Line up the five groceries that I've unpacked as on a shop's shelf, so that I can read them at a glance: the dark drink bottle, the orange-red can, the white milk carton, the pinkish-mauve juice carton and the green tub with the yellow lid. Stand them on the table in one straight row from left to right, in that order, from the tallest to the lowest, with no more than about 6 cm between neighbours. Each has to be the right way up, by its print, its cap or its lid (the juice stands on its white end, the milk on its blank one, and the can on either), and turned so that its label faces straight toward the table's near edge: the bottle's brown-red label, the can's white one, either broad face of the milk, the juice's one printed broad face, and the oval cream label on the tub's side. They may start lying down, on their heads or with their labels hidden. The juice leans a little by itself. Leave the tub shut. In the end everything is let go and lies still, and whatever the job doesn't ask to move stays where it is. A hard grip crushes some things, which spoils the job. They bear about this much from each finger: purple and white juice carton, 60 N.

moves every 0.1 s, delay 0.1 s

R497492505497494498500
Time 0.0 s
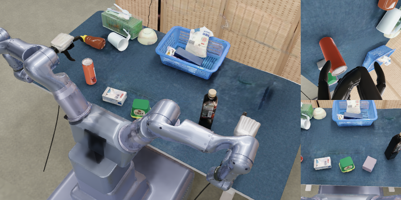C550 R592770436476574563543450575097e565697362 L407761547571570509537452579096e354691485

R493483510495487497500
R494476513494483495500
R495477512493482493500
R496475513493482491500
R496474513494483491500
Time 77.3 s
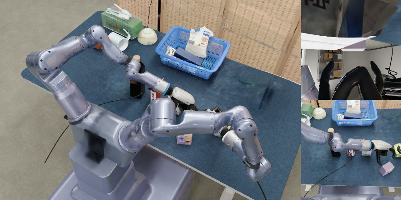C550 R571763448536570561414500551090e571699390 L533769450501544410600500501081e443694499

L480474503498498502500
L481474504499499502506
L481472504500498502506
L480469504501498501505
L487481502
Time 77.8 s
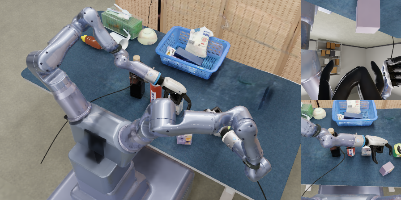C550 R571763448536570562414500550090e571699389 L523754451503543410600503505083e437674502

R494500500499498500500 L491479505502497500507
R488499501499495500500e501494499 L490472507503496501507
R485498502499493500500e501494500 L490464508504496500505
R492498501499495500500 L494478506503497500500
R486502502499493500500 L500480509505495500505
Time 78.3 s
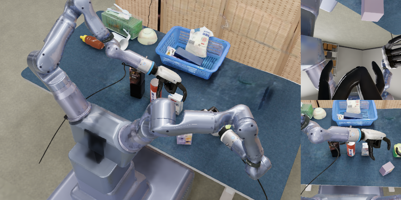C550 R566763448531572563410500543090e571697390 L519741454509547412599503512087e434657497

R479504504499491500500 L504476513507493500505
R476505503498491501500 L506472513508493499505
R479506502498492500500 L504481512507495500500
R482507500499493500500 L502488510505496500500
R484507500499494500500 L501492509504496500500
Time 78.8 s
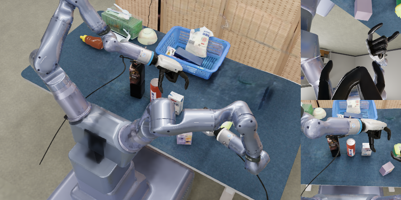C550 R557765449522573564405501532090e571697393 L521732460517555419598501521088e433646489

R487505500499495500500 L501494507504497500500
R492503501500497500500 L500496504
R493503500500498500500 L499498502
R493503499500497500500
R492503499500497501500
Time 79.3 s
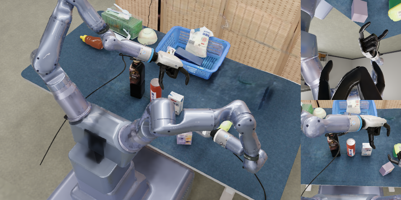C550 R553767448519574565404502527090e571699395 L522730462520558421597499524089e433642486

R492503500500497501500
R492503499
R494502500500498500500e500499497
R497501500
hold
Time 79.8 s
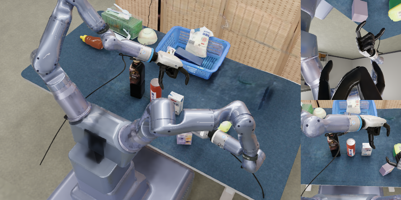C550 R550769448516574565403501523090e571700395 L522730462519558421597500524089e433642486

hold
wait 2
R490505496499496500500
R481510493499493500500
R473515489499489501500
R471516486498487501500
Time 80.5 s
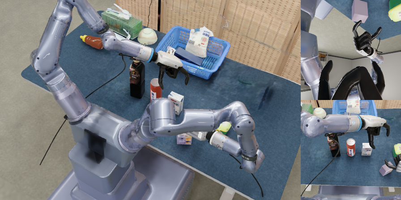C550 R544772445511575566401501515090e570702396 L521730462519558421597500524089e433642486

R479511490499490501500
R488510496499493501500
R491514499499494501500
R493515502500496500500
R496515504
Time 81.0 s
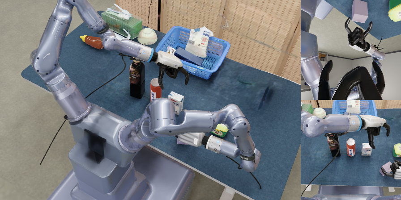C550 R537779443502576565400501502090e569709398 L521730462519558421597500524089e433642486

R498512505
R498510504
R499505503500500501460
R499501501500500501460
R499499501501500500460
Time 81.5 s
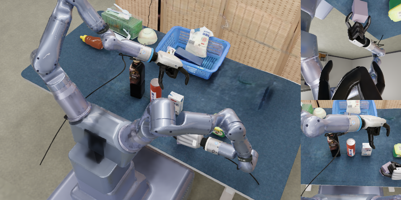C550 R537783444501576565400500502059e567714398 L521730462519558421597500524089e433642486

R499500500500500500460
R499500500500500501460
R499499500500500501460
R499494500
R500489500
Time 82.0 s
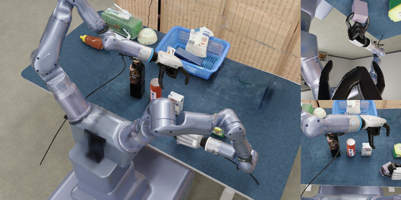C550 R536783444501576565400499502059e567713398 L521730462519558421597500524089e433642486

R501482501
R501477501
R501485501
R501495501
hold
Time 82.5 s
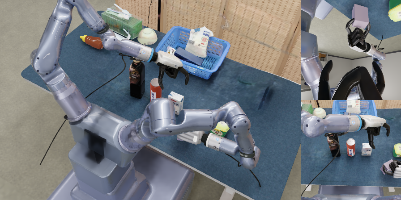C550 R537776444501576565400500502059e569705399 L521730462519558421597500524089e433642486

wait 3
R505497510500505500490
R511495519500510499490
R516496528500513499490
R518498531499514500490
R514499524499511500490
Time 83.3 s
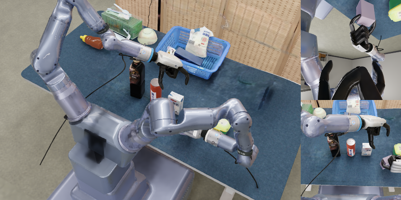C550 R543774455513577563402500520059e570702400 L521730462519558421597500524089e433642486

R514499524500510500490
R517500529500512500490
R517500529500512499490
R515501526500512500490
R514501524501512500490
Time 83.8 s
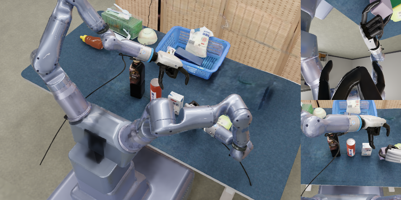C550 R550774467524577559407501538059e570701402 L521730462519558421597500524089e433642486

R512500521501511500490
R506507513501509500490
R504512507501507500490
R501512502500504501490
R501509501
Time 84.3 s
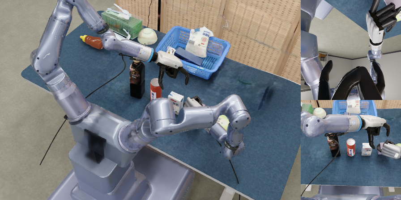C550 R554778473533576556413500550059e569704402 L521730462519558421597500524089e433642486

R501508501
R500509500
R500507500
R500507499
R500507500
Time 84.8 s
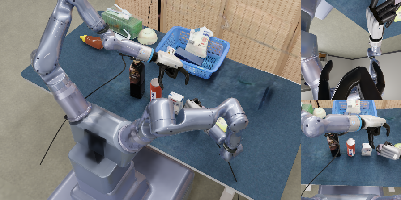C550 R554781473533576556413500550059e568707402 L521730462519558421597500524089e433642486

R500507500
R500504500
hold
hold
hold
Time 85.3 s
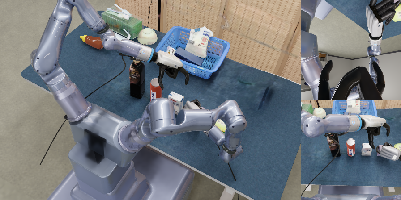C550 R554783473533576556414500550059e568709402 L521730462519558421597500524089e433642486

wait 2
R500499499500500500535
R500499499500500500535
R500498499500500500523
R500499498499500500506
R497491493
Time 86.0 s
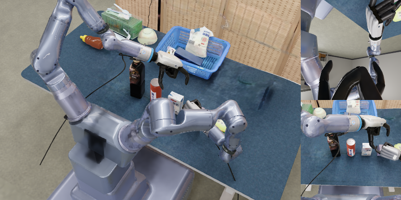C550 R554782473532576556414499551081e569707401 L521730462519558421597500524089e433642486

R494485489
R497479482
R501476477
R510479473500500499507
R517484472499500499507
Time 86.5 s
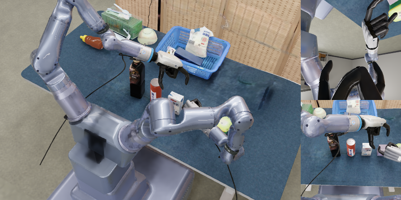C550 R554771462532576557414499550083e571698396 L521730462519558421597500524089e433642486

R519486471499501500505
R520487472500500500507
R521490471500500500507
R521491471500500499505
R512496482
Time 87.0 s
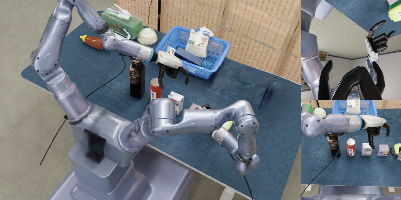C550 R563765450532576557414499551087e571694389 L521730462519558421597500524089e433642486

R511499485499500499505
R513499483499500500505
R513499482
R510500485
R506501489
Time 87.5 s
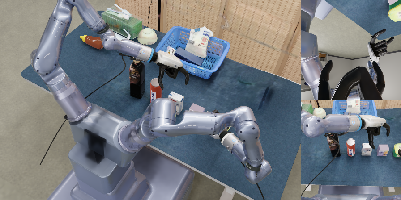C550 R570764442533576556414500551089e571695385 L521730462519558421597500524089e433642486

R504502491
R504502492
R504503493
R504503493
R504502493
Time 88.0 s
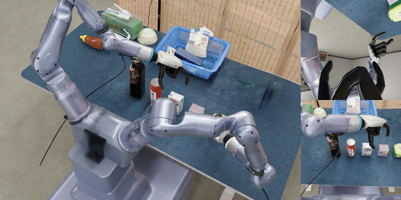C550 R572765438533576556414500551089e571698382 L521730462519558421597500524089e433642486

R504502494
R503502495e499502491
R501501498e499500492
hold
hold
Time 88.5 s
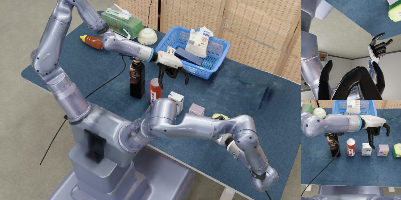C550 R573765437533576556414500551089e570699380 L521730462519558421597500524089e433642486

R500501499
hold
hold
hold
hold
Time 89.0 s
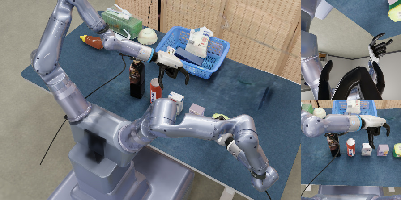C550 R573765437533576556414500551089e570699380 L521730462519558421597500524089e433642486

hold
hold
hold
hold
hold
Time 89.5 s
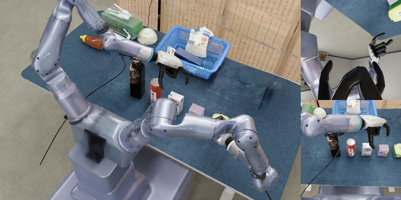C550 R573765437533576556414500551089e570699380 L521730462519558421597500524089e433642486

hold
hold
hold
hold
hold
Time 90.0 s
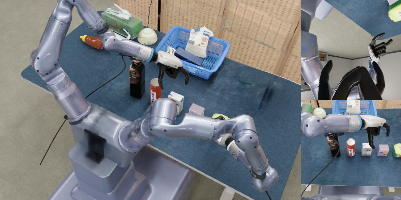C550 R573765437533576556414500551089e570699380 L521730462519558421597500524089e433642486

done
